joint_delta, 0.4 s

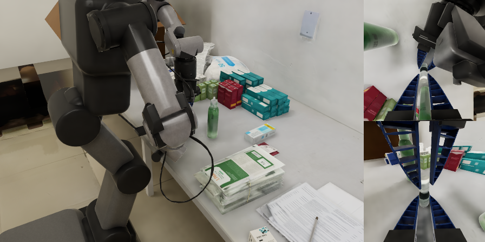R joints -14 -40 74 -86 116 32 54, 288 -13 18, 66 71 -25, 73 -68 0, 24. L joints -92 27 -97 -97 -98 -65 -74, 290 -13 83, -1 0 -100, -95 32 1, 21. Camera -270 -960 708, 42 74 -53, 87 -50 0

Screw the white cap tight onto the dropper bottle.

R500500501500499500499476 L509499503501489500638479
